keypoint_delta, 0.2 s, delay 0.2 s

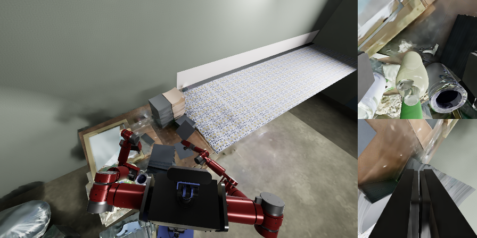R 73 1169 675, -64 45 62, -61 -79 -6, 1. L -341 1102 541, 3 100 0, 99 -3 -11, 78. Camera 1370, 2 77 63, 100 -3 0

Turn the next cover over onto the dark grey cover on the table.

R486541456478521450492527468 L500500500496500501504500499
